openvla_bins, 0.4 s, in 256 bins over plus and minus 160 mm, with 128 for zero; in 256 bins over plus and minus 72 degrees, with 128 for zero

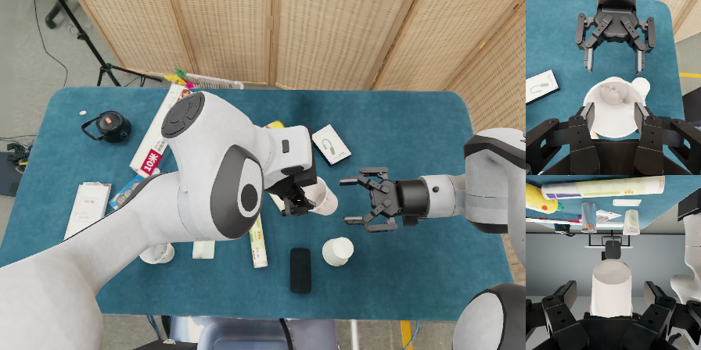R 181 56 668, -99 7 16, 0 93 -37, 76. L 88 32 609, 56 32 77, 3 91 -40, 46. Camera 865, 0 -37 -93

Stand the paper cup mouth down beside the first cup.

128 128 127 128 128 128 228 128 128 128 128 128 128 137
